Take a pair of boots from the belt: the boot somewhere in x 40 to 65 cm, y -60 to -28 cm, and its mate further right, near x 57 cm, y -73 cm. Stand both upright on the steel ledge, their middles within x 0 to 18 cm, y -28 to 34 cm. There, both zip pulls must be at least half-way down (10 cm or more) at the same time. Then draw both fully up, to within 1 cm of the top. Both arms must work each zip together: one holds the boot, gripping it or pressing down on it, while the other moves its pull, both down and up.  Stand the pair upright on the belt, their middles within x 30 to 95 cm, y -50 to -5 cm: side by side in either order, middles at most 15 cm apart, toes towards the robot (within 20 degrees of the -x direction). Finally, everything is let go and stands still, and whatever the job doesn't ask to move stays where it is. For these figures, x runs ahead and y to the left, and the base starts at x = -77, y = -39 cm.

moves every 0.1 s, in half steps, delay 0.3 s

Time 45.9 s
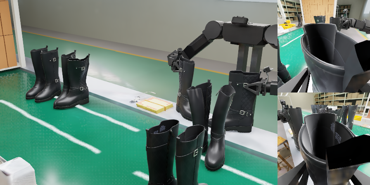C520 R570631696523513404403503477051e569633818 L639631630413508548548499588053e745626637

R498502504
R496500501
R496500501
hold
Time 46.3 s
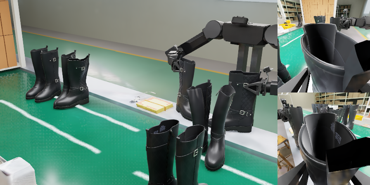C520 R570630696523514404403503477051e564625819 L639631629413508548548499588053e745626637

hold
R500500500500500500526
R500500500500500500526
R500500500499500499524
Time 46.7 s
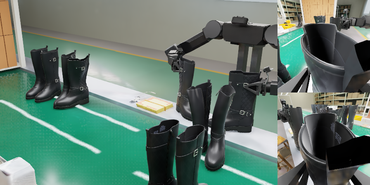C520 R570631696523513404403503477051e563623819 L639631629413508548548499588053e745626637

R497492500497500500506
R497494500
R497494500
R497494500
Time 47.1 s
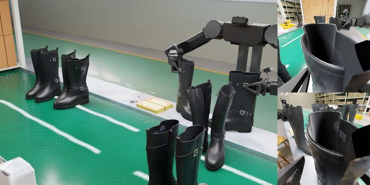C520 R570631696523514404403503477075e562621820 L639631629413508548548499588053e745626637

R500496500
R500496500
R493492525
R486490548
R490496590504498502500
R506500614503492500500
R559510603506482503500
R604514576505472506500
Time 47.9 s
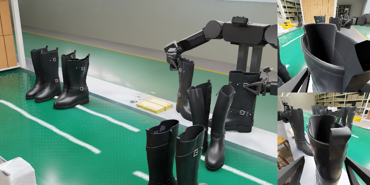C520 R567628705523510403403503477075e563612826 L639631629413508548548499588053e745626637

R640496508501474499500
R638484455503484497500
R634450415487490495500
R636448408487492495500
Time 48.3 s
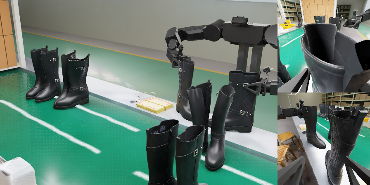C520 R581633720534520408406501465075e565601833 L639631629413508548548499588053e745626637

R632450407489492497500
R633446408487492495500
R622450402488498505500
R617452396487500515500
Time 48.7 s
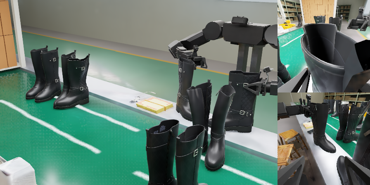C520 R602628702535519408407501464075e567626819 L639631629413508548548499588053e745626637

R601454389482508530500
R586462384481516544500
R573476384487522542500
R563490383491526538500e588534336
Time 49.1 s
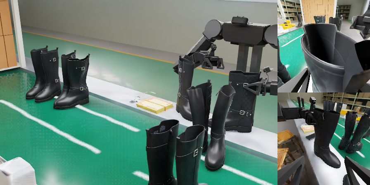C520 R620622681525518405406482472075e575651786 L639631629413508548548499588053e745626637

R554502399497526527500
R548506416499526514500
R532508443501520507500
R527512462504512499500
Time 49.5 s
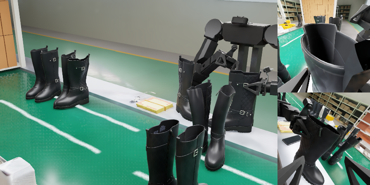C520 R631617661501513401412454493075e588661755 L639631629413508548548499588053e745626637

R512508481501508499500
R512506489
R510506496
R510506496
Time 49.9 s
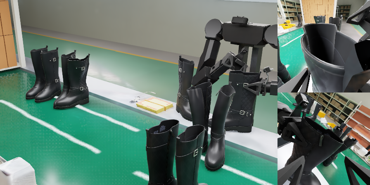C520 R634617653488512401413450504075e598662744 L639631629413508548548499588053e745626637

R510504496
R509502498
hold
hold
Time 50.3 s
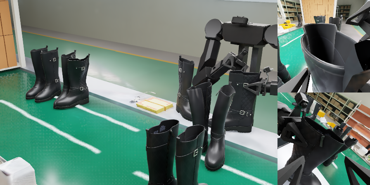C520 R635618652488513402413451504075e599662744 L639631629413508548548499588053e745626637

hold
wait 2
R499500484500502500460
R499504469500506500460
R499506449501508501467
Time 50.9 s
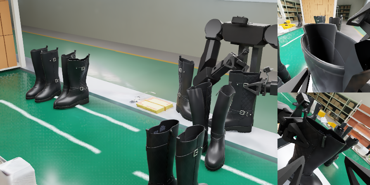C520 R635618652488513402413451504075e601663743 L639631629413508548548499588053e745626637

R497506440501508501488e502480455
R493504442501506501500e489474456
R490498447
R490496463
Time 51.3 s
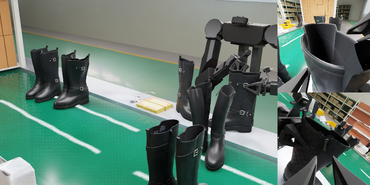C520 R636621645484515402412453508027e603662739 L639631629413508548548499588053e745626637

R491496473
R492490485
R492486491e481482485
R492486491e481484485
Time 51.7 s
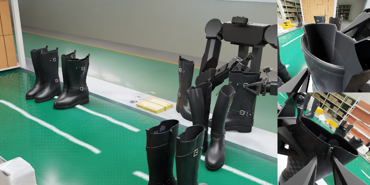C520 R636622638483515403413451507028e602660734 L639631629413508548548499588053e745626637

R490486492
R490486495
R490486495
R493484495
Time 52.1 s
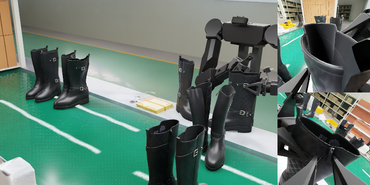C520 R635622637483515403413452508028e602659733 L638631629412508548548499588053e745626637

R496486498 L501498504
R493488498 L501498504
R493488498 L501498504
R496492498 L500498506
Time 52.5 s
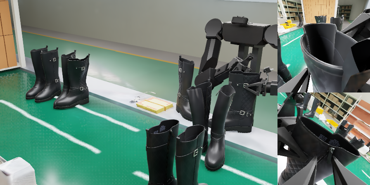C520 R635622637483515403413451507028e601658733 L638631629412508547547499588052e745626637

R496496501 L501498507
R496498501 L501498507
R497498500 L503498506
R499496501 L503498506
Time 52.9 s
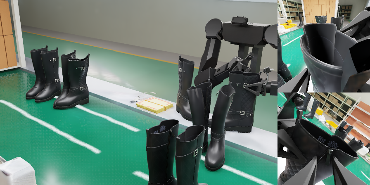C520 R635621636484514402413450507028e600658732 L638631628412508547547499588052e745626637

L503498506
L501498507
L501498507
R497500500499502499472 L501498507
R497500500499502499472 L503498506
R507504502501498501486 L503498506
R507506502501498501491 L501498507
R507504502501498501491 L501498507
R507504502501498501491 L501498507
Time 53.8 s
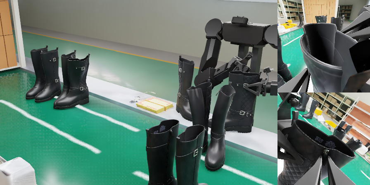C520 R634620636482513402413452509010e600658733 L638631628412508547547499588052e745626637

R507502502 L501498507
R506502500 L501498507
R506502500 L503498506
R504502502 L503498506
R504524502507500499491 L501498507
R506544503514500498491 L501498507
R507564502513500496491 L503498506
R508586503511500498491e497514530 L501498507
R508606503511500501491e496514537 L503498506
R507608502513498505492 L501498504
R507608502513498502492 L501498504
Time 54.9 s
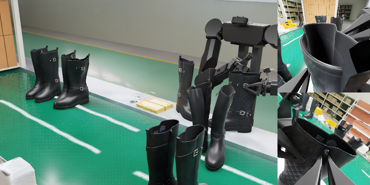C520 R634624637482514403412454510010e601659735 L638631629412508547547499588052e745626637

R507608502513500502492 L501498504
R507604505513500502491 L501498504
R507600505513500502492 L501498504
R506584503513500502491 L501498504
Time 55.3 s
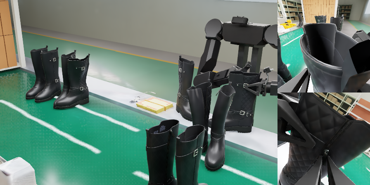C520 R635637637483514402412453509010e601662740 L638631629412508547547499588052e745626637

R506574503513500502491 L501498504
R506556503510500502491 L501498504
R506546503510500502491e494498503 L501498504
R504536502510500502491e493496501 L501498504
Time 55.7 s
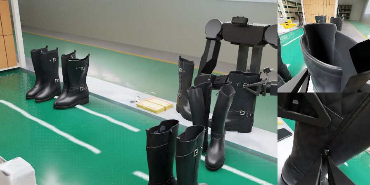C520 R635647637482514403412453509010e602664744 L638631629412508547547499588052e745626637

R504530502510498502491 L501498504
R504526502510498502491 L500498503
R504524502510498502492 L500498503
R501518501504498502491 L500498503
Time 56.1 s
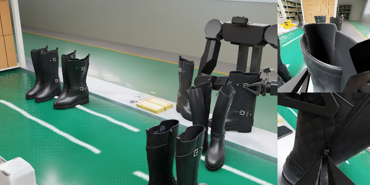C520 R636649637481516403412453509010e603664745 L638631629412508548548499588052e745626637

R503512500 L500498503
R501508501 L500498503
L500498503
L500498503
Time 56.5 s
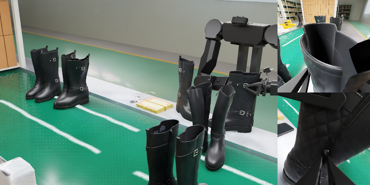C520 R636652637482518403412452507010e602664745 L638631629412508548548499588052e745626637

L500498503
L500498503
L500498503
L500498503
hold
L500498503
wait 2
R500496500500500500540 L500498503500502500524
R500496500500500500540 L500498503500502500524
R497494500499502499540 L499496501500502500521
R487490498499504499538 L499474490500498506500
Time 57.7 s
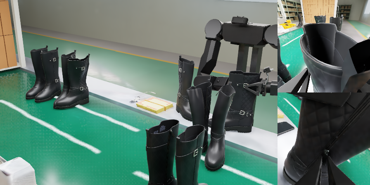C520 R636653638483519403413451506017e602664745 L639631629413508548548499588053e745626637

R489490497499504499525 L498474489498498507500
R492490497499502499512 L498478491500498506500
R496492498 L499486493
R499492499 L500486494
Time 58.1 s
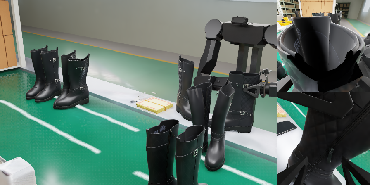C520 R637654638483520403413451505074e602664745 L639634631414510550550497587074e745626637

R500494500 L497488494
R500494500 L499490496
R505492517500490500500 L499492499
R508488533500480500500 L499496499
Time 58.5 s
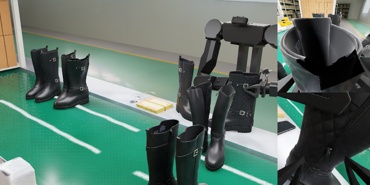C520 R636654638483520404413452506075e601664746 L639633631414510550550497587074e745626637

R504478567497466500500 L520494487
R509468587496454498500 L541492476
R491458609495458488500 L576494468499494499500
R475452618495466477500 L608500467497488494500
